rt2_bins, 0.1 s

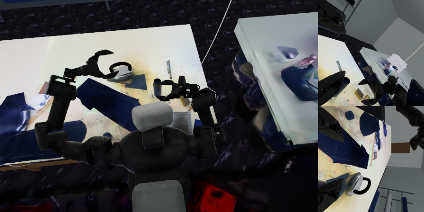R 431 -44 242, 34 89 -29, 93 -35 1, 92. L 493 157 469, 40 -89 -24, -70 -12 -71, 92. Camera -186 -15 1210, 46 -3 -89, -10 -99 -2

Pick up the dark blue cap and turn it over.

0 120 154 126 128 126 139 0 128 128 128 128 128 128 0
